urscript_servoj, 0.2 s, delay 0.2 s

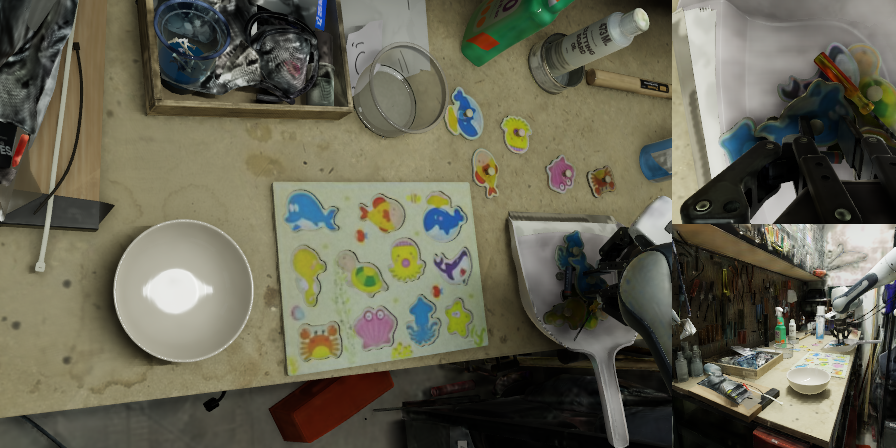R joints -71 46 28 -82 -37 127 -113, 462 -596 37, -5 -22 -98, -99 14 3, 26. Camera 444 203 715, 13 -48 -87, -6 -88 48
servoj([-1.2349, 0.7951, 0.4918, -1.4335, -0.6420, 2.2234, -1.9643])
rq_move(180)

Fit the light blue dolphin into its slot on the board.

servoj([-1.2433, 0.8401, 0.5091, -1.3733, -0.5966, 2.2046, -2.0262])
rq_move(179)
